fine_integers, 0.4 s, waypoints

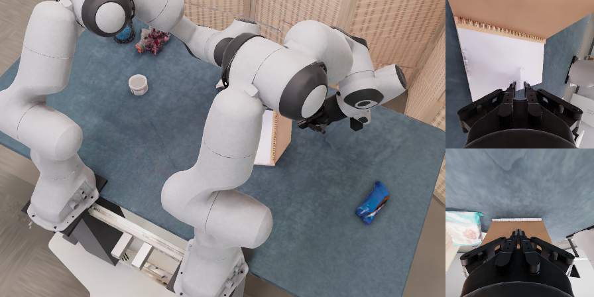R 460 -313 111, -22 61 -77, -94 -34 0, 1. L 409 -118 43, -50 -19 -84, -79 -29 54, 18. Camera -355 -447 1271, 46 23 -86, 45 -89 0
45974,-31313,11131,-21500,15158,7844,146,40868,-11765,4335,21685,-15053,-4356,1846

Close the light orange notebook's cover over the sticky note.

45977,-31302,11154,-21518,15155,7862,0,44174,-9234,8591,22060,-15349,-4118,3401
